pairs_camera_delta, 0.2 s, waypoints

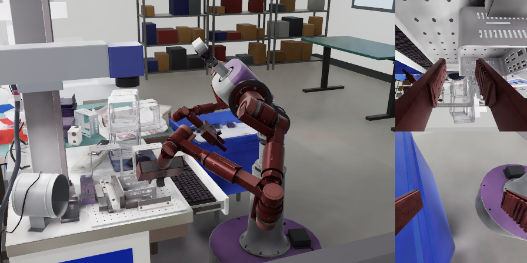R 144 78 2480, 73 63 27, 2 38 -92, 92. L -164 185 1694, -25 44 87, -94 12 -33, 33. Base. Camera 841, 0 -94 -34

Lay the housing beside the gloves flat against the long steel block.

R: position x=+0 y=+0 z=+0 | L: position x=-2 y=+8 z=+13 rotation rx=-0.2 ry=+0.6 rz=+0.1 grip=+1 | base forward=+0 left=+0 turn_left=+0.0
